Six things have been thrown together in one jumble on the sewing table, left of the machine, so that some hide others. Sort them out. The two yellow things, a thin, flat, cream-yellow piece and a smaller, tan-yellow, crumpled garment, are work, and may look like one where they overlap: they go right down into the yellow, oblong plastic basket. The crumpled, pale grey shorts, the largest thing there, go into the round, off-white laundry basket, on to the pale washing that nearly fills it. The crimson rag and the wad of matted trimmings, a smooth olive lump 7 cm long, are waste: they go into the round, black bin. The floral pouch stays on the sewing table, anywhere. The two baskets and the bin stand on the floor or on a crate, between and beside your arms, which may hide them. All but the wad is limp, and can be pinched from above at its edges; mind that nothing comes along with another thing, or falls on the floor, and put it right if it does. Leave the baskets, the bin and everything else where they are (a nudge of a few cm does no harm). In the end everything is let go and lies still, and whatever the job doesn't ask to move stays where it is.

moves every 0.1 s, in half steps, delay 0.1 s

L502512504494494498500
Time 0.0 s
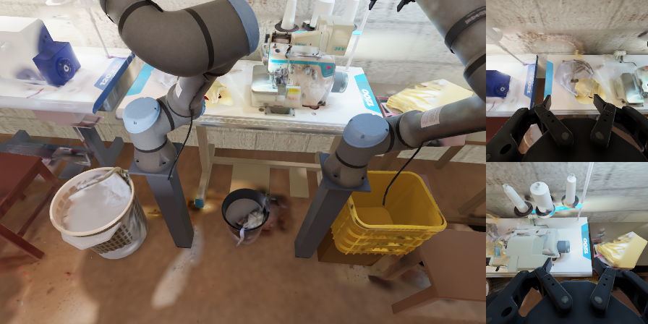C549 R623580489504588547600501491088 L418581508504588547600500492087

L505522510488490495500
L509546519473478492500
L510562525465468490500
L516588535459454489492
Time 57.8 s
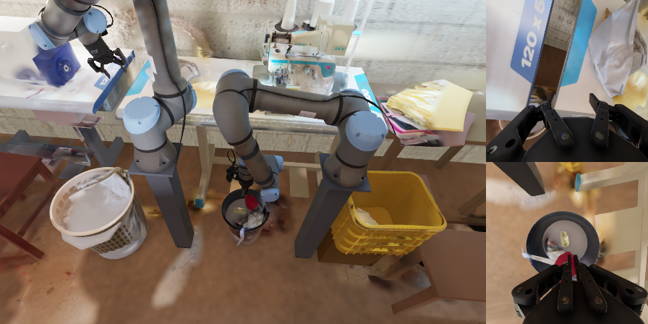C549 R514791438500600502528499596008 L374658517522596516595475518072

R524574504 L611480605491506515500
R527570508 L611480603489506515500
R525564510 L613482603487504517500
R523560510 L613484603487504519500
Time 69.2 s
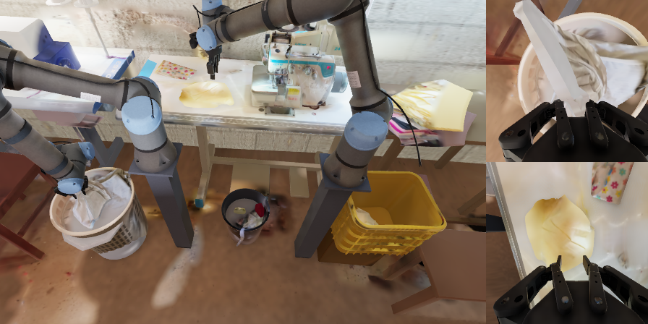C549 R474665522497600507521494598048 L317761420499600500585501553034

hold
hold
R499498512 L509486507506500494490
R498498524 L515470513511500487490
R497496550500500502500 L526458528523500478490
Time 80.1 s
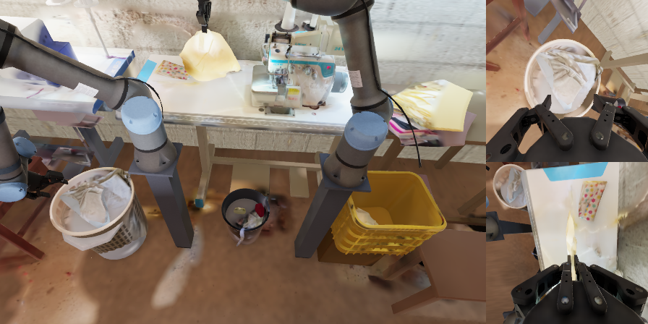C549 R467616524496600504519497598009 L313734410525591534580461546087

hold
hold
hold
hold
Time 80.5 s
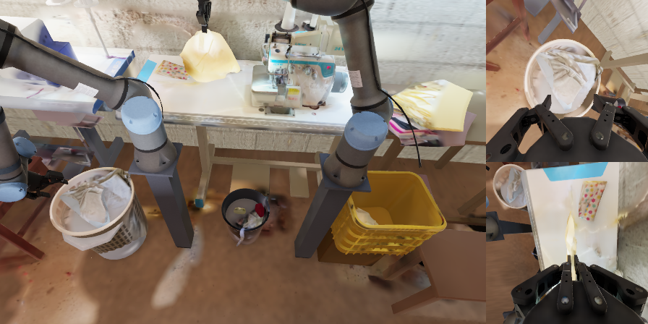C549 R467616524496600504519497598009 L313734410525591534580461546087

hold
hold
hold
hold
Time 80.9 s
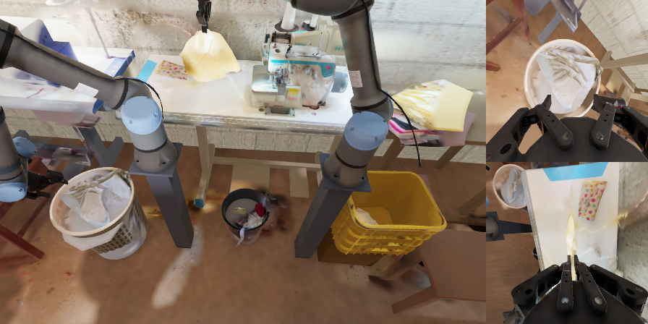C549 R467616524496600504519497598009 L313734410525591534580461546087

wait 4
R507500483500504498492
R514498465500506500492
R531496426500512500492
R543496401502516502492
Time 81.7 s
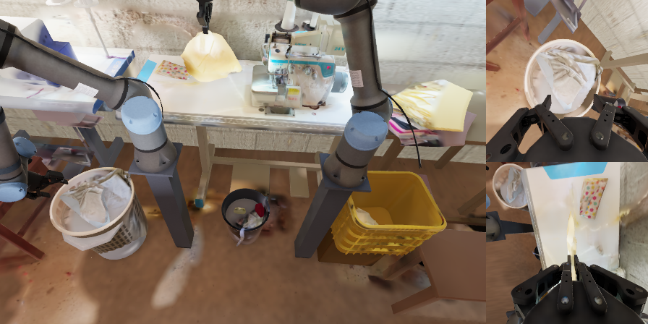C549 R470616519496600504523497597009 L313734410525591534580461546087

R560494372502520502492
R567494363502522502492
R579494360502520502492
R583496366502518502492
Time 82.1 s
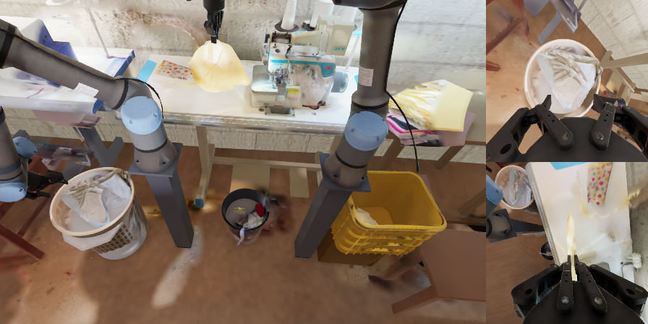C549 R480615497496600506534496594009 L313734410525591534580461546087

R598498377502514502492
R606500385500512502492
R624502401500506502492
R630504411
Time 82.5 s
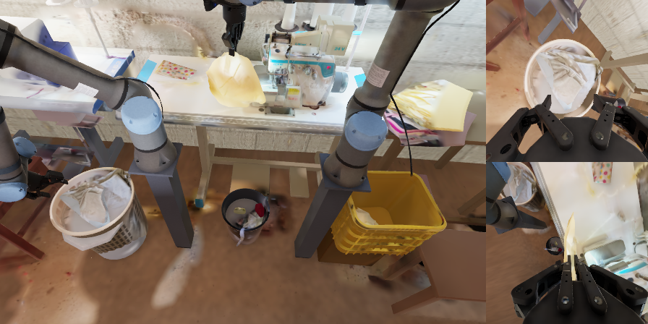C549 R499615474496600507543495590009 L313734410525591534580461546087

R641508426
R644510434500498502492
R649512448498494502492
R651514454498492502492
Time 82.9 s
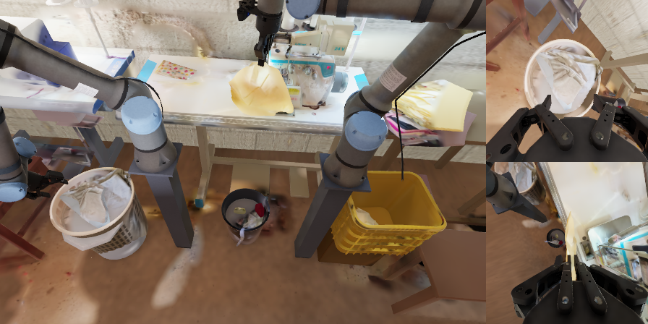C549 R525616461494600507542496591009 L313734410525591534580461546087

R654518464496492502492
R656522467496492502492
R656524471496492502492
R656526471496492502492
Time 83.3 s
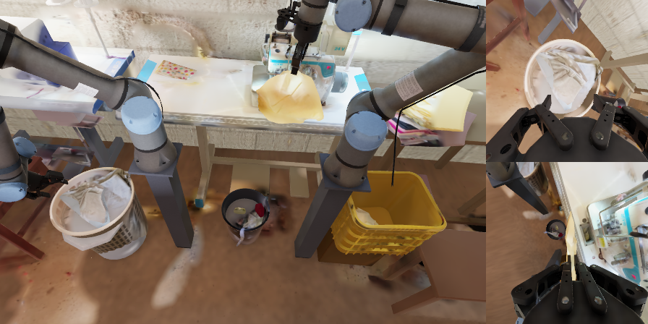C549 R557620453492600505536498593009 L313734410525591534580461546087

R655528474496492502492
R655528474496492502492
R654530472496492502492
R654532470496492502492
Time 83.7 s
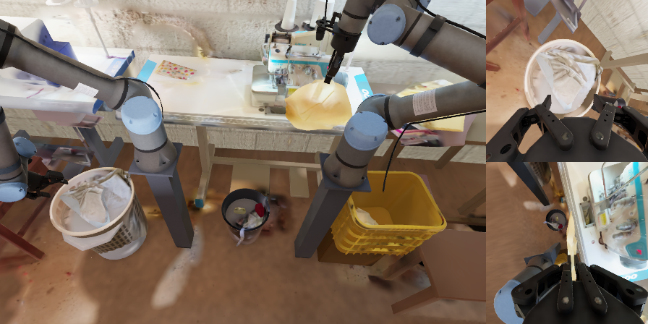C549 R582624449491600502532501595009 L313734410525591534580461546087

R652538466496492502492
R652540464498494502492
R650544462498494502492
R648546460
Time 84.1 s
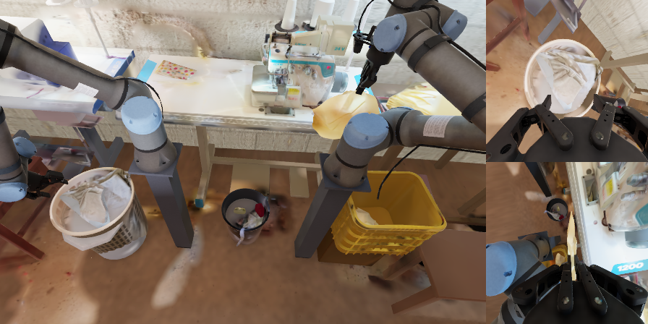C549 R614632442489599501527502596009 L313734410525591534580461546087

R643554456500496502492
R641558452
R635570449502498504492
R628576443504498504492
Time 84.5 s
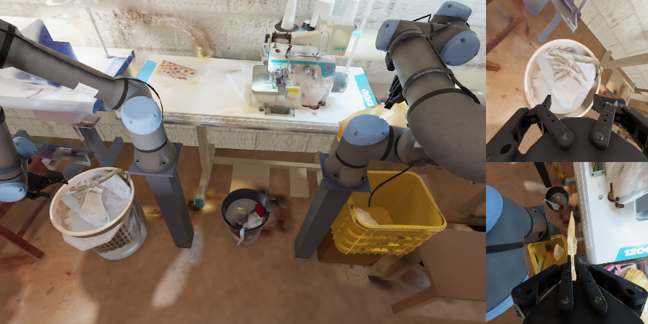C549 R640642433488599501525502597009 L313734410525591534580461546087

R610590430504498506492
R595596419504498506492
R570612411505498508492
R554620410507498510492
